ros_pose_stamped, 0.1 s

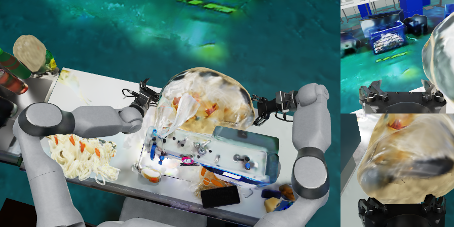R 615 -253 66, -6 62 -78, 96 25 12, 88. L 690 150 34, 85 -15 -50, -27 -95 -17, 87. Camera 127 -38 1182, 35 8 -93, 22 -97 0
right_pose: {position: {x: 0.6153, y: -0.2531, z: 0.0660}, orientation: {x: -0.563, y: -0.757, z: -0.245, w: 0.223}}
right_gripper: {position: 0.0878}
left_pose: {position: {x: 0.6901, y: 0.1502, z: 0.0338}, orientation: {x: -0.851, y: 0.163, z: -0.499, w: 0.007}}
left_gripper: {position: 0.0872}

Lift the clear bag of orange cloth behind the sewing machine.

right_pose: {position: {x: 0.6171, y: -0.2865, z: 0.0854}, orientation: {x: -0.566, y: -0.765, z: -0.240, w: 0.191}}
left_pose: {position: {x: 0.6904, y: 0.1832, z: 0.0527}, orientation: {x: -0.852, y: 0.161, z: -0.499, w: 0.011}}
left_gripper: {position: 0.0878}
